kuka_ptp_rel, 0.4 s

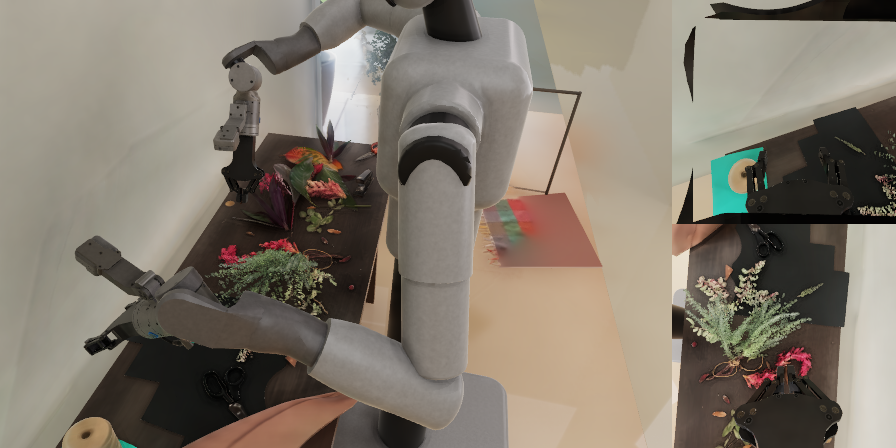R joints 84 45 -102 -95 36 27 50, 402 -72 213, -3 46 -89, 99 14 4, 5. L joints 9 25 -18 -116 -9 57 -33, 461 322 231, 77 -22 -60, -27 -96 1, 72. Camera -2 744 848, 18 -76 -62, -97 -23 0

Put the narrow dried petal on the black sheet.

R: PTP_REL {A1 -3.27, A2 -6.14, A3 3.52, A4 2.23, A5 5.94, A6 8.89, A7 -8.44}
R: GRIP(2.0)
